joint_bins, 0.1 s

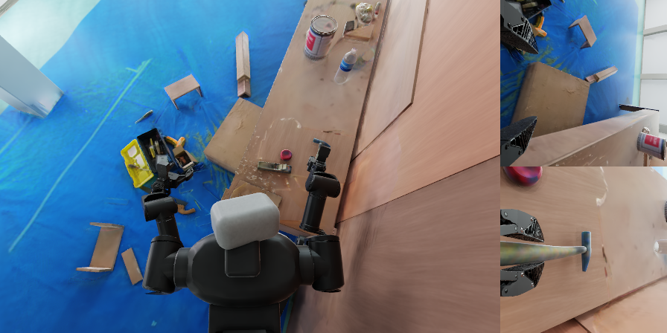R joints -10 -1 -16 -106 -10 66 -15, 527 -397 95, 63 -30 -72, -40 -92 3, 29. L joints 6 7 19 -117 -13 47 -44, 490 325 142, 79 -25 -56, -28 -96 2, 92. Camera 15 -19 1294, 37 0 -93, -2 -100 0

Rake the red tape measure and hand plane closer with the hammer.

127 129 121 127 136 133 140 0 128 128 128 128 128 128 128 255
